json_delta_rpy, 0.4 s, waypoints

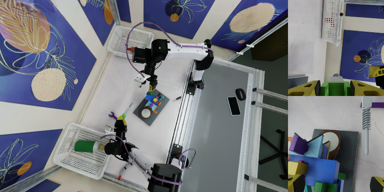R 349 -65 253, -2 71 -70, 96 -19 -21, 59. L 440 144 159, 32 -94 -13, 9 -11 99, 28. Camera 293 115 847, 8 -22 -97, -95 -31 -1

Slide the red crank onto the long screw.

{"right": {"position": {"x": -31.5, "y": -16.9, "z": -17.2}, "rotation": {"roll": -0.6, "pitch": 5.0, "yaw": 2.1}, "grip": 0.65}, "left": {"position": {"x": -30.5, "y": 14.9, "z": 16.0}, "rotation": {"roll": -3.6, "pitch": -3.9, "yaw": 1.9}, "grip": 0.00}}
